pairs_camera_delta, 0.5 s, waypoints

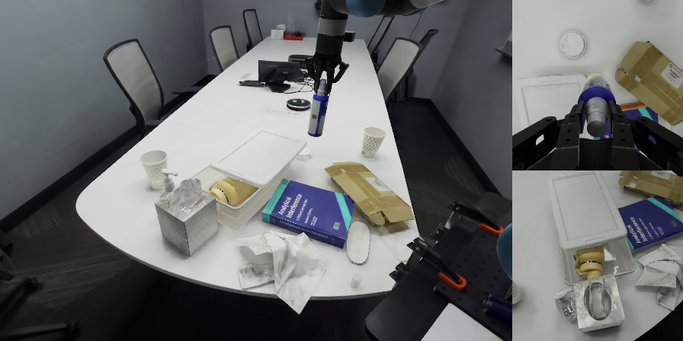R 209 -261 866, -2 82 57, 82 34 -46, 25. Camera 602, 2 -82 -57

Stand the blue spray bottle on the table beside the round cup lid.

position x=+73 y=+21 z=+110 rotation rx=+0.1 ry=-0.1 rz=+0.0 grip=-25
